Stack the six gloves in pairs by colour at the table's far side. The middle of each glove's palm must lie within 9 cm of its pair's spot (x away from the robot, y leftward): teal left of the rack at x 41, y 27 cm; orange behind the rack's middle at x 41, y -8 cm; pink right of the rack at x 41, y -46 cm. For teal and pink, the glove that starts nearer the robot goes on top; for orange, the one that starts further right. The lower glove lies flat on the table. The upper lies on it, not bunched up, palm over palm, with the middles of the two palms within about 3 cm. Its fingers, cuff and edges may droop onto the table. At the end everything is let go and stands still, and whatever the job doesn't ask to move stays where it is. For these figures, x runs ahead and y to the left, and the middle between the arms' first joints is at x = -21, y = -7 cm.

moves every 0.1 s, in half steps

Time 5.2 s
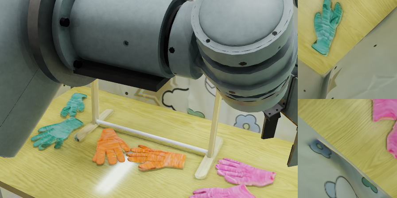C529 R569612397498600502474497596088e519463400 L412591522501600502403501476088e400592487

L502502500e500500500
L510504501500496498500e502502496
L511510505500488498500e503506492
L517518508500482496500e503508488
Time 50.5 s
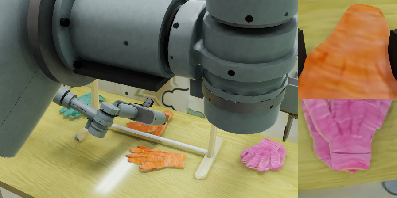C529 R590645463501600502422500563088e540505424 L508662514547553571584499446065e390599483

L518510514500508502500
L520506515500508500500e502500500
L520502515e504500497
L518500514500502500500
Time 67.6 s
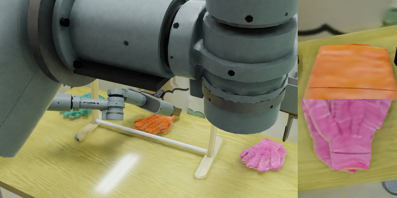C529 R590645463501600502422500563088e540505424 L520661526557553563574500433079e389615457

hold
L497490496
L493480493
L495484495
L493486491502500498500
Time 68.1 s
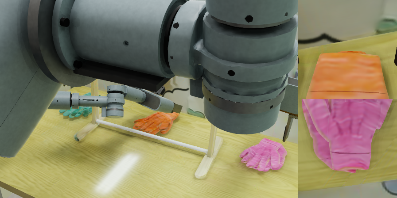C529 R590645463501600502422500563088e540505424 L520656525558552563573500432079e389615457

L490482487504498497500e481504510
L491488489e484500514
L491490489504500498500
L488486484505498495500
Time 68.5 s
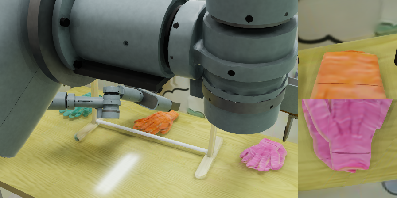C529 R590645463501600502422500563088e540505424 L518653523558549565575500433079e385616458

L490490487
L490494487502498498504
L486488482504498497500
L490490487e485502504
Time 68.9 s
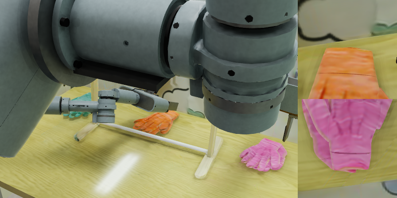C529 R590645463501600502422500563088e540505424 L515651520558546567575500434082e382618455

L490494487504498497500e487502505
L488486484507496495500
L490492487
L490492487502498498505
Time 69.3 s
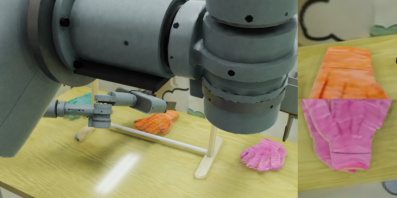C529 R590645463501600502422500563088e540505424 L513649517558542570577500436084e380619454

L486488482504498497505
L490492485
L490492487504498497500
L486486482507498495500
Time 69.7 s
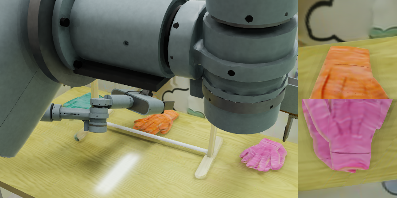C529 R590645463501600502422500563088e540505424 L510646514558538572578500437087e377620452

L490492485
L497500496
hold
hold
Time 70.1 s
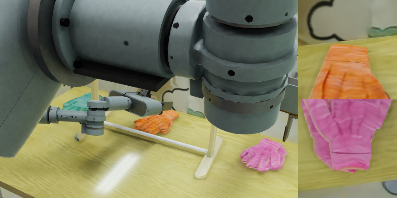C529 R590645463501600502422500563088e540505424 L509646513559537572578500437087e376621451

hold
hold
hold
hold
